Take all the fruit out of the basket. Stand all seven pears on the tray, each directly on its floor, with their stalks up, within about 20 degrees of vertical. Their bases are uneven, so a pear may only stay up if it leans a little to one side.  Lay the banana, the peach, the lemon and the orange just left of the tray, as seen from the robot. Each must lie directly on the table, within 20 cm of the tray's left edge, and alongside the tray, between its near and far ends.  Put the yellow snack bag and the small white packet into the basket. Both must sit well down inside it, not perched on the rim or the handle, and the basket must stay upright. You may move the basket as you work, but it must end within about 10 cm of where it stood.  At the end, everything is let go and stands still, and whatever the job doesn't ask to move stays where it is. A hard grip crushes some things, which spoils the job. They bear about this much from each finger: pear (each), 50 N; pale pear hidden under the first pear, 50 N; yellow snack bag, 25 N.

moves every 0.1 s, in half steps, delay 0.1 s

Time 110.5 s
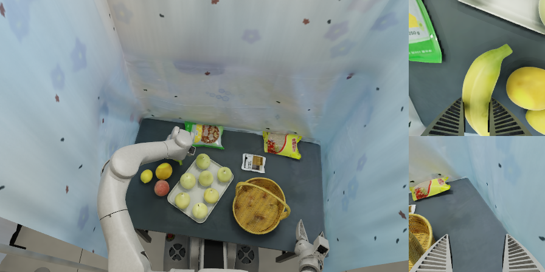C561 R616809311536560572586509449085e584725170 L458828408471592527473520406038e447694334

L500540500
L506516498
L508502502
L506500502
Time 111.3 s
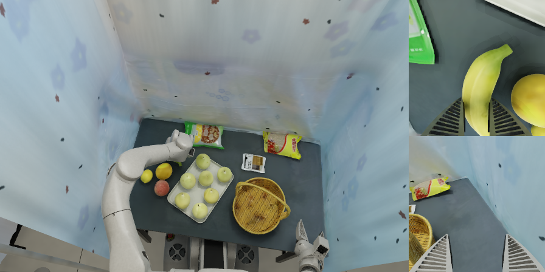C561 R616809311536560572586509449085e584725170 L457835409470591527475520405038e449700335

hold
L498510502
L498520502
L498520500
L498516500
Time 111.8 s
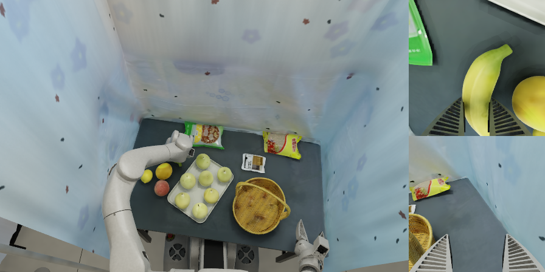C561 R616809311536560572586509449085e584725170 L457837409470592527475520405038e450702335

L498512502
L500512502
L500506500500500500514
L500502500500500500514
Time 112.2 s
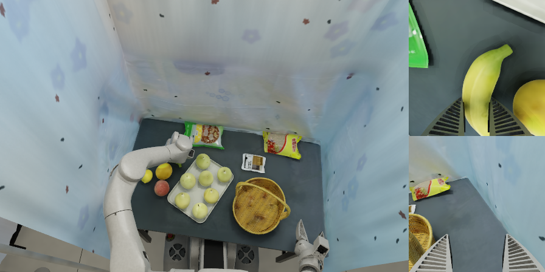C561 R616809311536560572586509449085e584725170 L457840409470592527475520405040e450703335

L500500500500500500509
hold
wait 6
R510502530502504502500 L512484493
R517502561504508506500 L521468487
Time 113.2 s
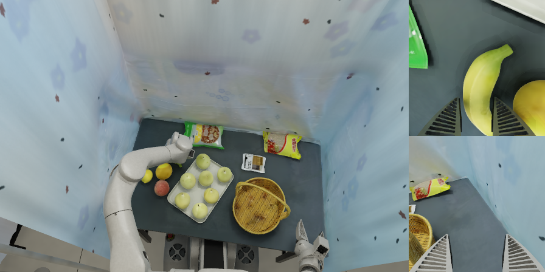C561 R617810311536560571585510449085e585728171 L458840409470592527475520405051e450703335

R525500601506512508500 L529444482
R530498625507514510500 L535432480
R533492640509512510500 L527408487
R536488644508512508500e508654652 L519390489
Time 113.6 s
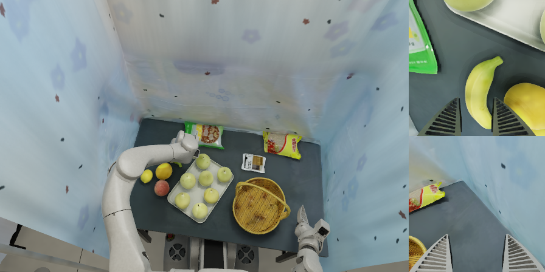C561 R622813329539562568579517441085e590753186 L464829405471592527474519405051e450695334

R531492635506512508500e492634661 L508398498
R521498627505512512500 L502416502
R515502605501512510505 L498452502
R511502588499510510505e336584693 L496482502
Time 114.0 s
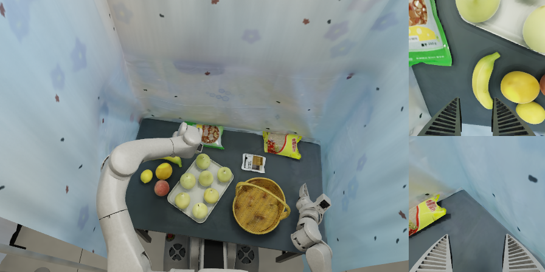C561 R628814352541563566572522434086e587777217 L467812404471592527474520405051e449684332

R501520592493512516506e316544740 L494496498e494506500
R494528608491512520505 L496498496
R478536623485512527507 L494502494
R478540625479514527505 L494502496
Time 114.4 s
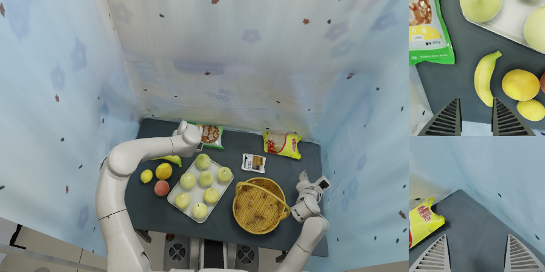C561 R632821368542572555563521425093e559783260 L467811404471592527474520405051e448683331

R450536627478514535507 L496500498
R446530613476518539506
R425516600480520545507
R416500588482522547505
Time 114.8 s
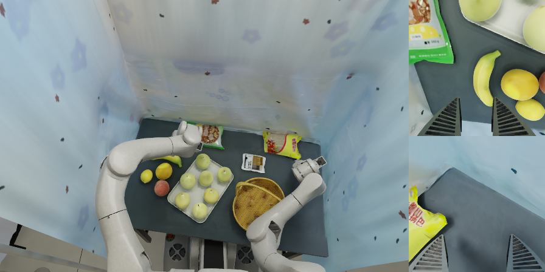C561 R628834384528590532545517412100e551760303 L467811404470592527475520405051e448683331

R414488573486526547506
R415474566490528547500
R420470548490530545505
R430464542492530542500
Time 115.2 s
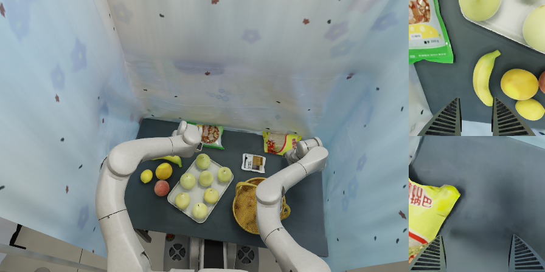C561 R610839390500599514520514403106e560729324 L466811404470592527475520405051e448683331

R434466535494530540500
R439472529492530538500
R441480525492530536500
R447482529492530534500
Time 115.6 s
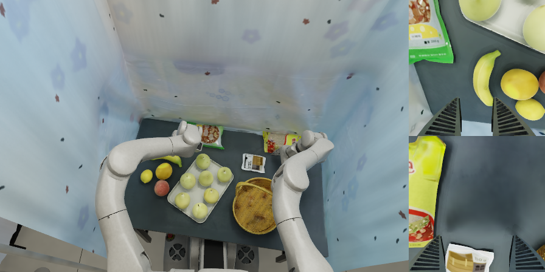C561 R593838393472596508496507400108e579711328 L466811404470592527475520405051e448683331

R453494520493522524500e585498480
R467496526497518516500
R481502511498508508500
hold
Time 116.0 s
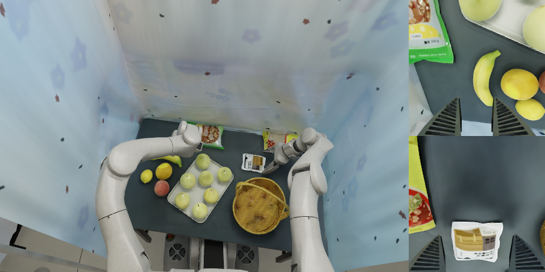C561 R582837396457590508482501402108e594710326 L466811404470592527475520405051e448683331

R504502498
hold
R502502498
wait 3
R484510503
R466518506
R452522508
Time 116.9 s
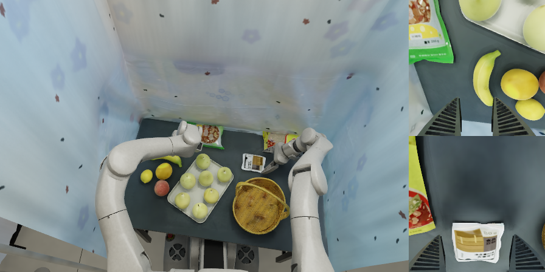C561 R581839397457590509481500402108e594711325 L466811404470592527475520405051e448683331

R450522511
R460516508
R472510505e506504498
R478506505e514502495
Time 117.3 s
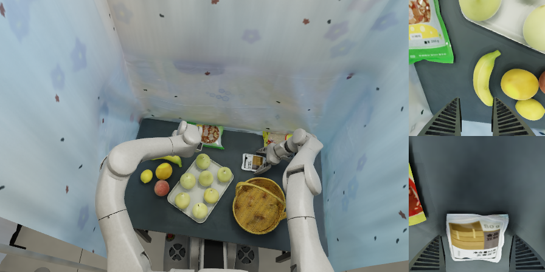C561 R572843397457590508482500402108e591713326 L466811404470592527475520405051e448683331

R493498514
R495498510
R492500506
R492502502500502502495
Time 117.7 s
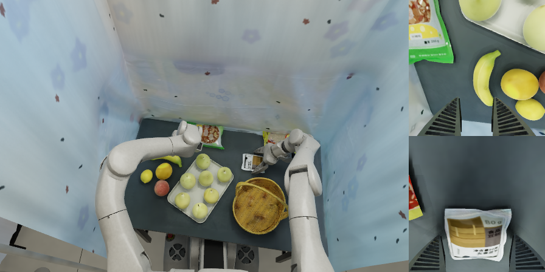C561 R571844399457590508482500402108e592714326 L466811404470592527475520405051e448683331

R494500502500502502495
R496500502500500500495
R496500502500500500495
R496498502500500502495
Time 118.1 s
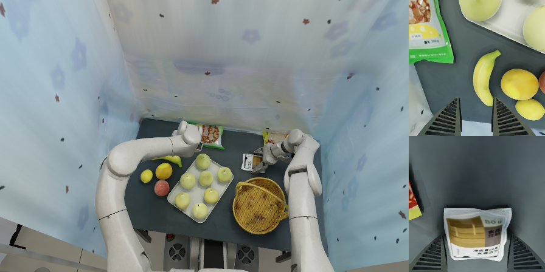C561 R570844399457590508481500402101e592714326 L466811404470592527475520405051e448683331

R498498500500500502495
R498500500500502500495
R498500500500500500495
R498496502502500500495
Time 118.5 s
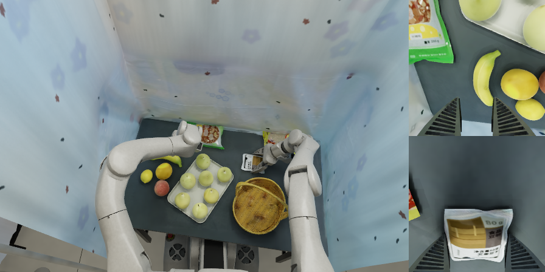C561 R570844398457590508481500402092e592714326 L466811404470592527475520405051e448683331

R500498502500500500495
R500498500500500500495e506502498
R502502500500500500495
R506500500500500500495
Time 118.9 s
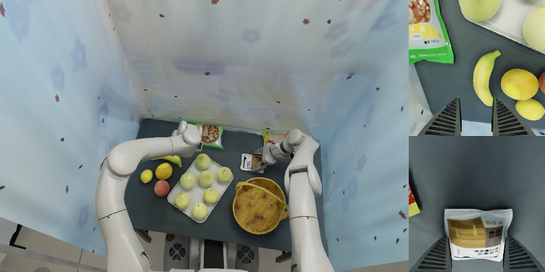C561 R569844399456590509481500402087e592714326 L466811404470592527475520405051e448683331

R500500500500500500495
R500502498500500500495
R504494498500500500507
R506484498
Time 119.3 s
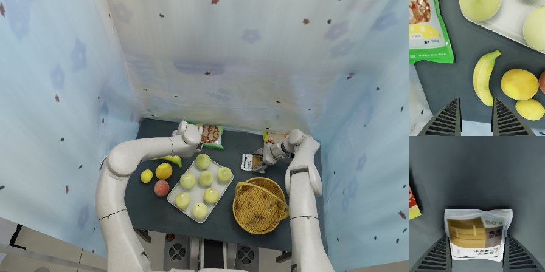C561 R570844398457590509481500402086e593713326 L466811404470592527475520405051e448683331

R510468495
R518456493502496500500
R525432485506490496500
R529416476508484496500
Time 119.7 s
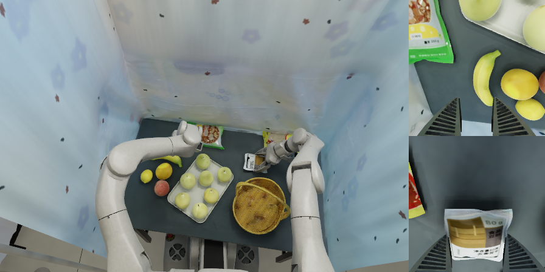C561 R573838396457590508482500402086e592706326 L466811404470592527475520405051e448683331

R516400461510474495500e486390493
R509396445512468493500e473384485
R488416425510466497500
R467444406504466502500
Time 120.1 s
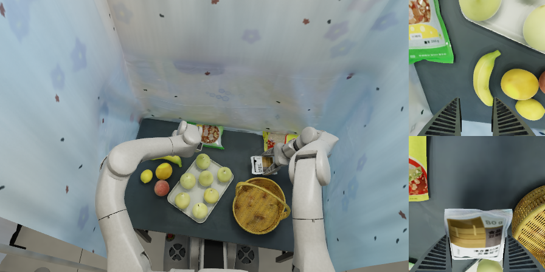C561 R578821385460592505501506400086e587687325 L466811404470592527475520405051e448683331

R454476390498468506500
R450492388496472508500
R450506384492472508500e470494502
R450514380488468509500e474504503
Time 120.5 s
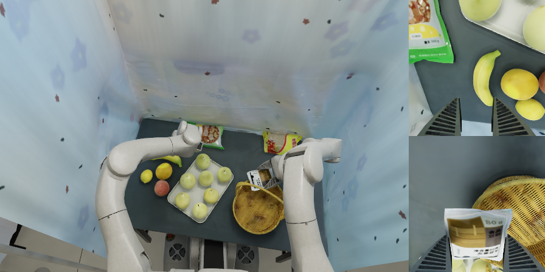C561 R571817363458591496522506403086e578680325 L466811404470592527475520405051e448683331

R458518390488466509500
R466526384488462507500
R473550401488464505500
R476568425490470505500
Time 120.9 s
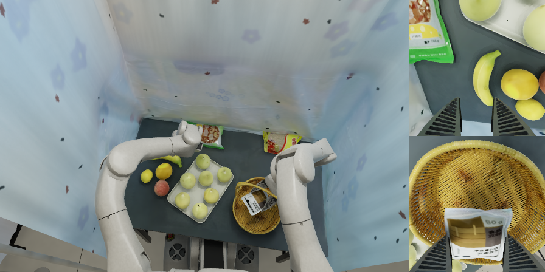C561 R564822340457588478546499411086e574683326 L466811404470592527475520405051e448683331

R490572454494482502500e530544508
R495564480498492500500e540534504
R506534498
R502510496
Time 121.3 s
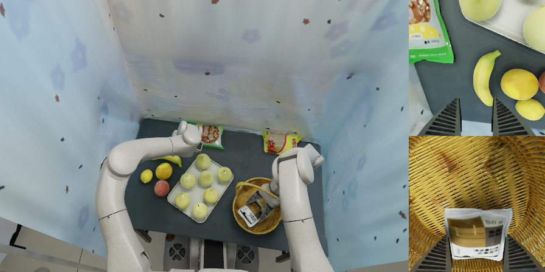C561 R562834332459586470555497417086e577691327 L466811404470592527475520405051e448683331

R500502496
R498502496
R498502496
R498502496
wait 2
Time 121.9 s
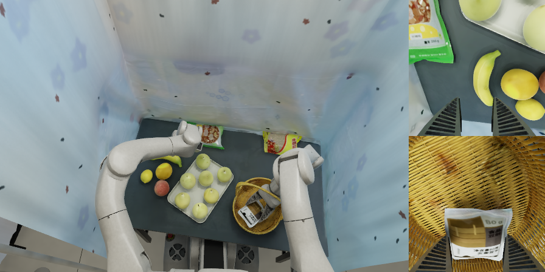C561 R562835332460586470555497417086e578691328 L466811404470592527475520405051e448683331

hold
R502514500506500498500
R504528502512500493500
R502522504510502493500
R500514504506500496500e522484495
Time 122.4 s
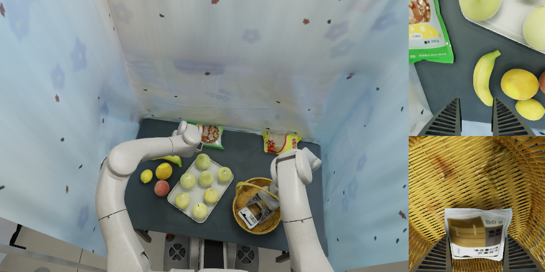C561 R562838331462589474555499417086e577691328 L466811404470592527475520405051e448683331

R498512502e540488494
R509506512
R506502506502502500515
R500500502500500500515
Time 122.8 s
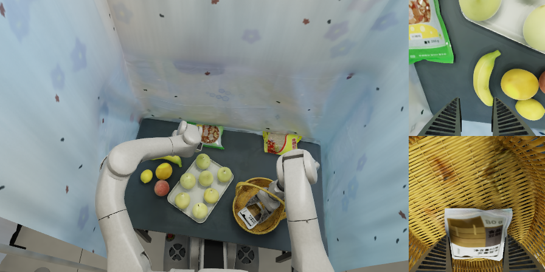C561 R562841331463590475556500417088e580689327 L466811404470592527475520405051e448683331

R498500504500502500509
R496500504
hold
hold
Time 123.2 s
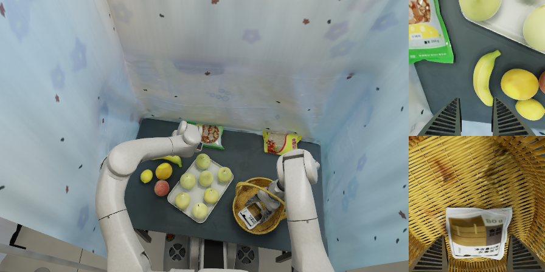C561 R563841332463590475555500417099e580689327 L466811404470592527475520405051e448683331

hold
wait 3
R513484509
R523470519500504500500
R536452538498518500500
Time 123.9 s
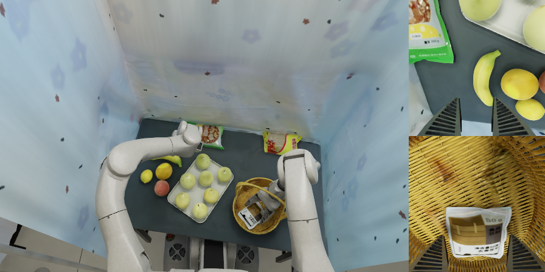C561 R563840332463590475555500416099e582688326 L466811404470592527475520405051e448683331

R539440548496528500500e553460479
R535434554496544498500e553446473
R529432563496558496500
R527442553492562494500
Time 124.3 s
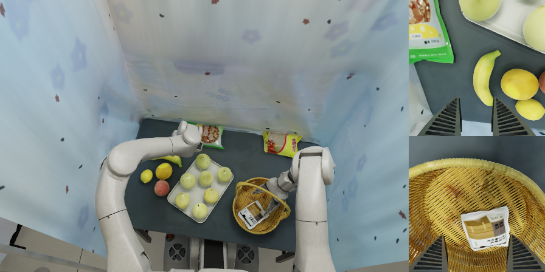C561 R569828342458589482531496405099e589681323 L466811404470592527475520405051e448683331

R522450547492564496500
R516458541492564496500
R508462540492564496500e491448476
R508466540490562497500e483452479
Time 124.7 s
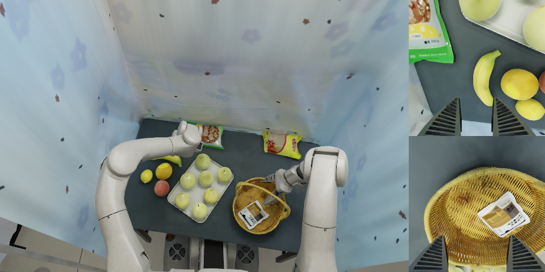C561 R573819352455589498484490402099e592670318 L466811404470592527475520405051e448683331

R508470538490560497500
R510476542490562497492
R514478543490562499492
R518482545488562501486
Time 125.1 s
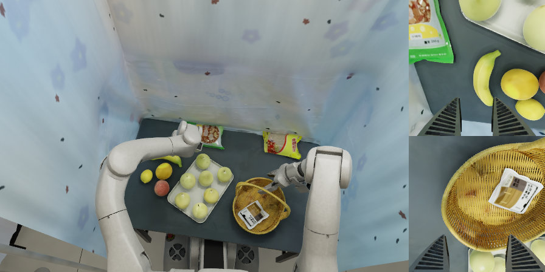C561 R574814361459590511442484420093e590663314 L466811404470592527475520405051e448683331

R520486547488562501491e480486495
R525492555490562503485e478496503
R527498557490560503490
R537508562488560507484
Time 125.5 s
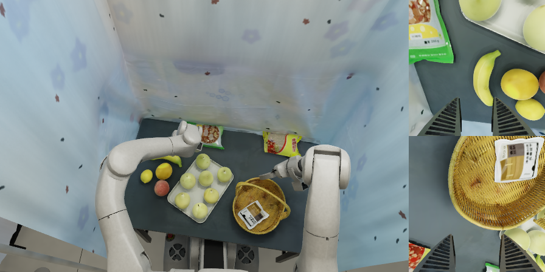C561 R579812372465591523413477457072e588661313 L466811404470592527475520405051e448683331

R546516570488562509488
R548524570491562513483e511546525
R545526566493562514489e509552526
R547524560493560514485
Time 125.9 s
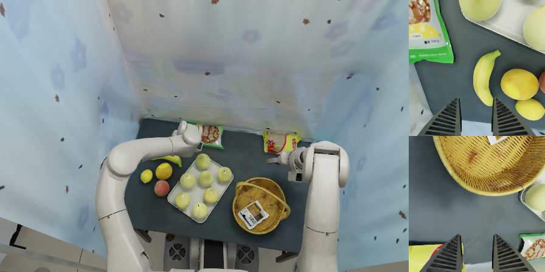C561 R587815388470590532405468501047e591667316 L466811404470592527475520405051e448683331

R547516558495560516490
R543510556497560516486
R537508554497562518491e508526508
R535504552499562518486e499520510
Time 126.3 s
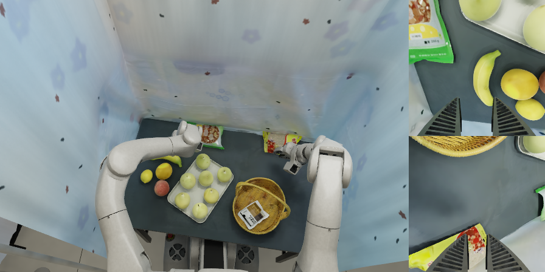C561 R596817401476587542420458543027e596674318 L466811404470592527475520405051e448683331

R534508546499558514491
R532504546499558514490
R531500548499560516494
R537500550499562514491e488512509
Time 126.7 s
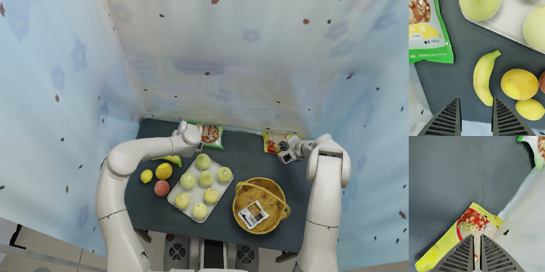C561 R602818411486586550453450573008e596677319 L466811404470592527475520405051e448683331

R537502550497562512495e477516515
R533510550495558510500
R531514554497556512500
R532524546496544508500
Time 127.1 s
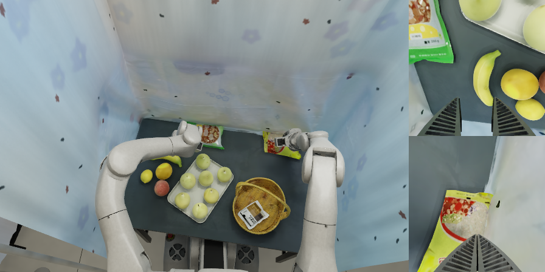C561 R607819422500586551495449586000e594682321 L466811404470592527475520405051e448683331

R530532538496532504500e477558523
R519522521498516500500e475536517
R496512504
hold
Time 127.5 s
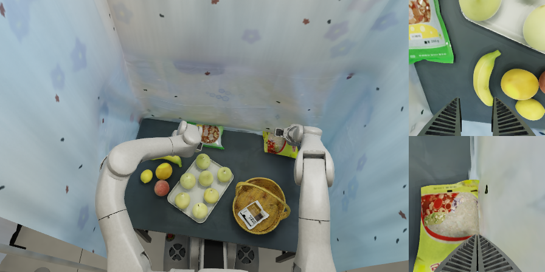C561 R611823428507587549514451586000e592690324 L466811404470592527475520405051e448683331

hold
hold
R505518512
R505536524
R507548522
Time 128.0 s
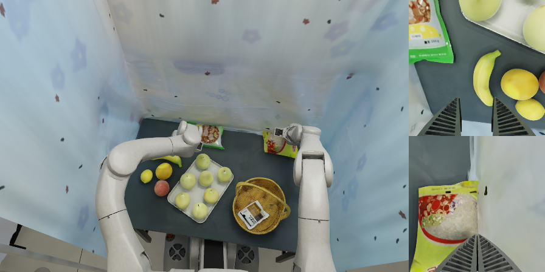C561 R611824430506587549513450586000e592693325 L466811404470592527475520405051e448683331

R507548518e496566508
R507536512e492550506
R494528508
R498520508
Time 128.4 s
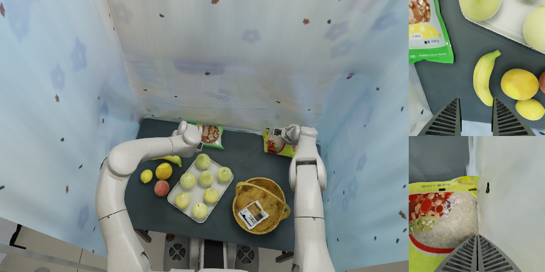C561 R612832434507587549513451586000e593704326 L466811404470592527475520405051e448683331

R506516508
R510498499
R508482494498502500500
R505480488494502500500
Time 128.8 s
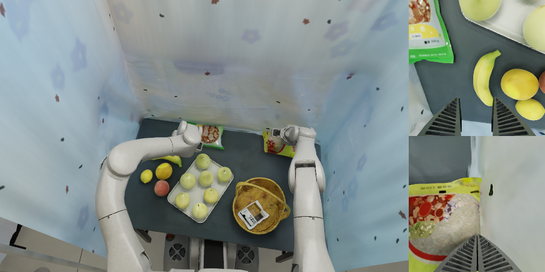C561 R612834434506587548513451586000e593707326 L466811404470592527475520405051e448683331

R501486482492500500500e484478505
R501492474490500501500e482478505
R486496469490498503500
R492496466490500503500
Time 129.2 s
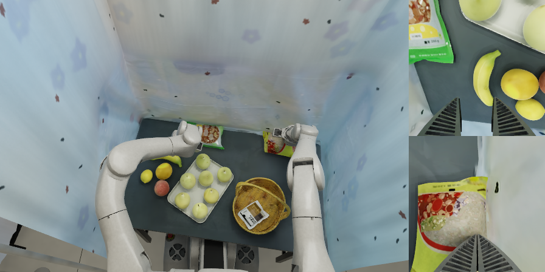C561 R612832429506590543514457589000e591703326 L466811404470592527475520405051e448683331

R496494464488500501500
R496494466488498501500
R498494466488498501500
R498494464488500501500
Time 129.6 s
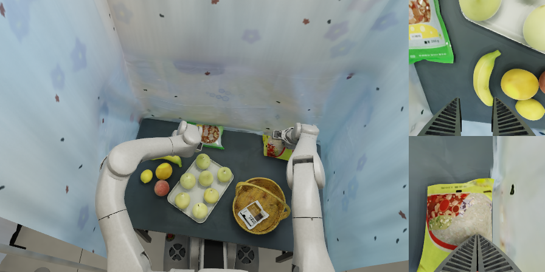C561 R610832422504594535515465592000e590699326 L466811404470592527475520405051e448683331

R498494464486500501500
R498496464486500503500
R498496466488500503500
R498494468490500501500
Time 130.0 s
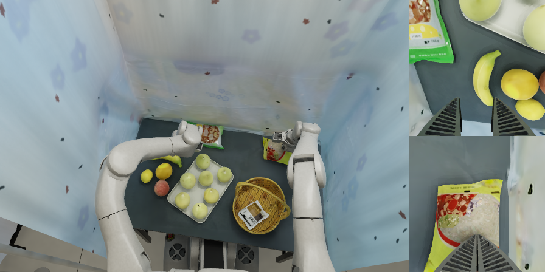C561 R609832414503597526515474595000e590697326 L466811404470592527475520405051e448683331

R494496470490500501500
R495496484
R500496498
hold
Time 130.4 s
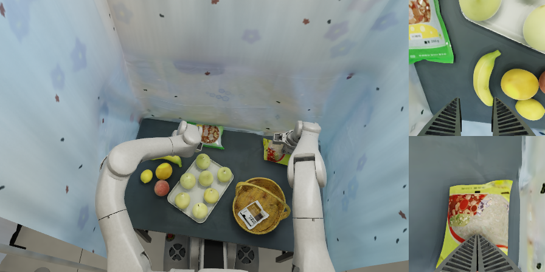C561 R608832409502598520515480597000e589695326 L466811404470592527475520405051e448683331

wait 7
R503486510504502500500
R505470520508506498500
R508476544516512495500
R507490564522518495500
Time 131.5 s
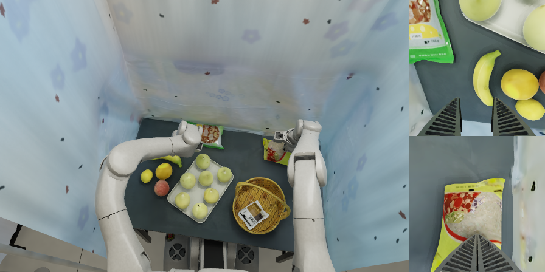C561 R609828413504597524518475595000e589693326 L466811404470592527475520405051e448683331

R507506550516514497500
R504518532510510497500
R503524520506506500500
R501526512504504500500
